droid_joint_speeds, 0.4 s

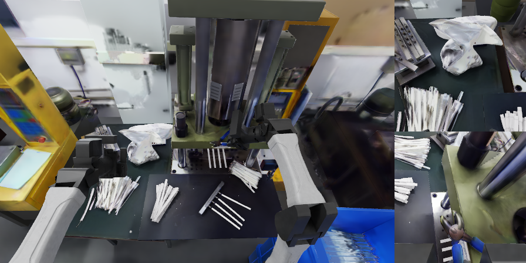R joints 4 107 117 -67 -43 -68, 431 -167 335, 36 70 -61, 93 -21 31, 11. L joints -1 73 71 -40 0 0, 342 275 285, 74 -1 -67, -1 -100 1, 74. Camera -47 -7 909, 69 -4 -72, -2 -100 3

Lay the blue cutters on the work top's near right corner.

[0.00, -0.66, -0.77, 0.32, 0.21, 0.34, 1.00, 0.00, 0.00, 0.00, 0.00, 0.00, 0.00, 0.00]
